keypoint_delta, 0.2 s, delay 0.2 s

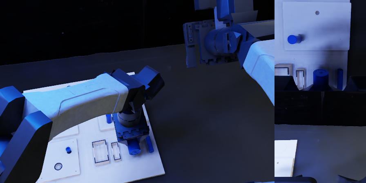R 167 497 496, -15 68 72, 98 0 20, 74. L -15 673 358, -3 96 26, 97 -3 23, 29. Camera 725, 0 78 62, 100 0 0

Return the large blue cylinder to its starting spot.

R500500500500500500500500500 L501512502466503490522500503
